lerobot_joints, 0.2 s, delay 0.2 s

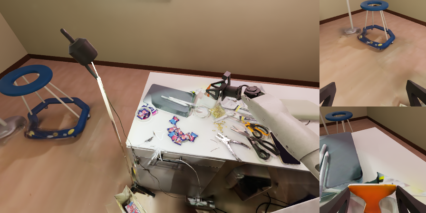R joints 21 -38 -30 87 -33 -12 37, 512 -640 109, 93 19 -31, 19 -98 -1, 59. L joints -32 4 3 -127 4 26 1, 440 249 87, 93 0 -36, -1 -100 -2, 89. Torso joints -345. Base. Head -40 48. Camera 185 8 697, 51 -43 -74, -64 -76 0
{"right_j1.pos": 20.5, "right_j2.pos": -38.5, "right_j3.pos": -29.8, "right_j4.pos": 87.2, "right_j5.pos": -32.7, "right_j6.pos": -11.8, "right_j7.pos": 36.8, "right_grip.pos": 66, "left_j1.pos": -31.9, "left_j2.pos": 4.2, "left_j3.pos": 3.0, "left_j4.pos": -126.9, "left_j5.pos": 3.6, "left_j6.pos": 26.4, "left_j7.pos": 0.9, "left_grip.pos": 99, "t1.pos": -345.0, "forward.pos": 0.0, "left.pos": 0.0, "turn_left.pos": 0.0, "pan.pos": -40.3, "tilt.pos": 48.1}

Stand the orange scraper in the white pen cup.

{"right_j1.pos": 20.5, "right_j2.pos": -38.4, "right_j3.pos": -29.7, "right_j4.pos": 87.1, "right_j5.pos": -32.6, "right_j6.pos": -11.4, "right_j7.pos": 36.7, "right_grip.pos": 83, "left_j1.pos": -31.9, "left_j2.pos": 4.2, "left_j3.pos": 3.0, "left_j4.pos": -126.9, "left_j5.pos": 3.6, "left_j6.pos": 26.4, "left_j7.pos": 0.9, "left_grip.pos": 99, "t1.pos": -345.0, "forward.pos": 0.0, "left.pos": 0.0, "turn_left.pos": 0.0, "pan.pos": -40.2, "tilt.pos": 48.1}
